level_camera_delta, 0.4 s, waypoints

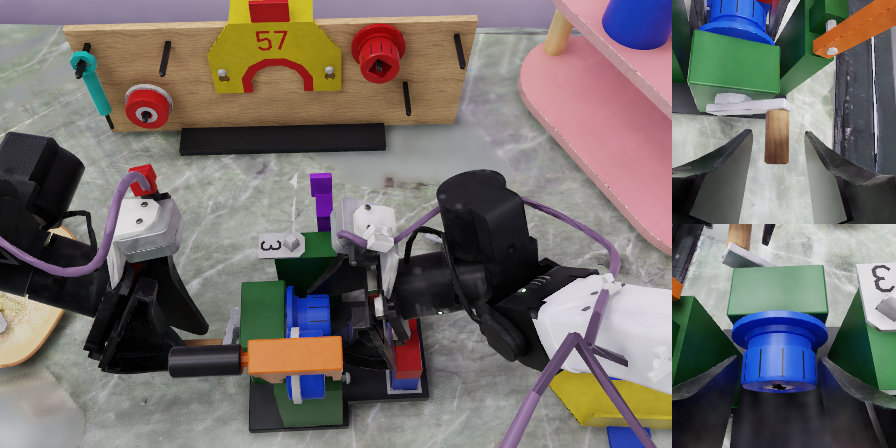R -23 601 245, -96 26 -6, -4 5 100, 63. L -138 565 211, 88 45 -13, 4 -35 -94, 44. Camera 706, -1 86 51, 100 1 0

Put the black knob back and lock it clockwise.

R542494489495494499499 L500500500500500500501
